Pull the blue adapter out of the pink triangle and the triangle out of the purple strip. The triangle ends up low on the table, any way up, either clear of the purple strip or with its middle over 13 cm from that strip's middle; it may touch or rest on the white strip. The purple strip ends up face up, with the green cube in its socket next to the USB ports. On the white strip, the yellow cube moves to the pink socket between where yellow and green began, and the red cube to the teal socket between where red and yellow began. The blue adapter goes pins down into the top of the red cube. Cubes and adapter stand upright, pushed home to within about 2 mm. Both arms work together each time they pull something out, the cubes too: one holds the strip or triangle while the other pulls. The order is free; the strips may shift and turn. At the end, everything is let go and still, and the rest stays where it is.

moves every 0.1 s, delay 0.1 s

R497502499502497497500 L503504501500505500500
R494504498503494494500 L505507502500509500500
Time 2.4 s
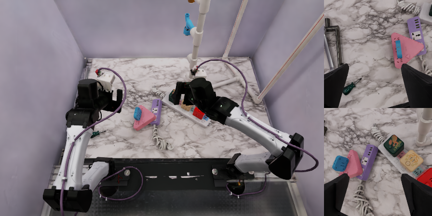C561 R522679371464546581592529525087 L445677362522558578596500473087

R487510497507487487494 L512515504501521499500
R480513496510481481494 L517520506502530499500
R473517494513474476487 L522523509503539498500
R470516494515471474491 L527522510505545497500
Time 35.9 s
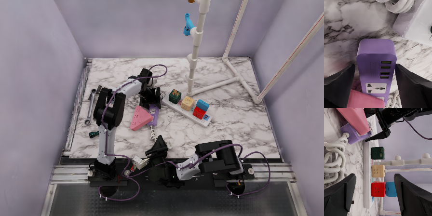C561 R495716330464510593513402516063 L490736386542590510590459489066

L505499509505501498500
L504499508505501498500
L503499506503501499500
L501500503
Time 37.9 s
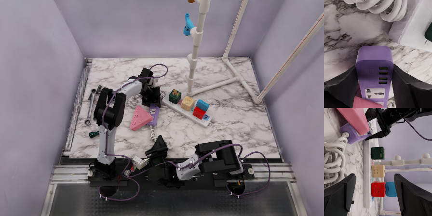C561 R495716330464510593513402516063 L491737389541590514591461486050

R486523508498503504500 L487495500498481525490
R482533511498504504500 L487495501498479527490
R482533516497504504500 L486495501498477528490
R484527519497504505500 L485495501499477528490
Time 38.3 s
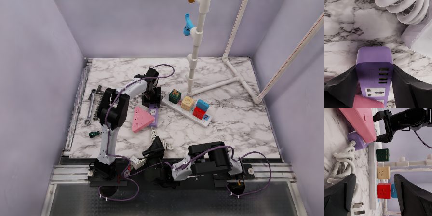C561 R490724332467511594515402516063 L490738389516597516599484499050

R488515522498502505500 L483497500499476528490
R489508524499500504500 L482498499500476528490
R491504522499499503500 L484498499500479525490
R492503520 L486499499501483521490
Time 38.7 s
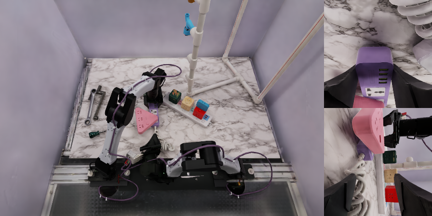C561 R487727338469511594521404517063 L488739389491599514598507516050

R495503514 L487498498501487516490
R496504507 L488499498502490511490
R496504502500497498500 L489500499502493508490
R496504501500498498500 L490500500502495507490
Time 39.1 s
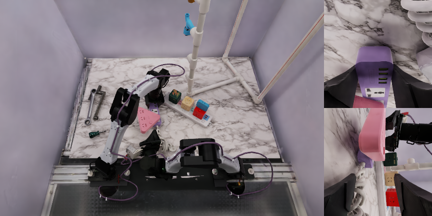C561 R487727342470511595521404518063 L487738389482598513596515523050

R497504501 L491500500502496506490
R497504501 L492500501502496506490
R497504501 L493500501502497505490
R498502501 L494501501501498504490
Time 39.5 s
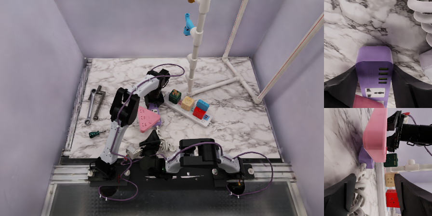C561 R486728342469511594519404518063 L487738389479597513595517526050

L495501502501499503490
L495501502501499503490
L496501502
L497501502
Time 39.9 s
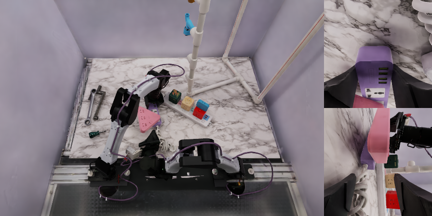C561 R486728342468511594519403518063 L486738389478597513594518527050

L497501502
L498501502
L498501502
L499501501
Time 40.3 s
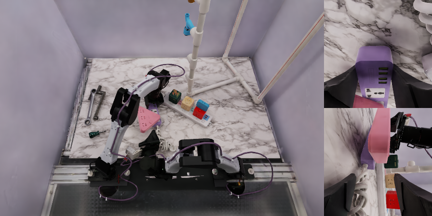C561 R486728342468511594519404518063 L486738389477596513594519527050

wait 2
R498499508
R496499515500501499500
R491499529499502498500
R489500541499503496500
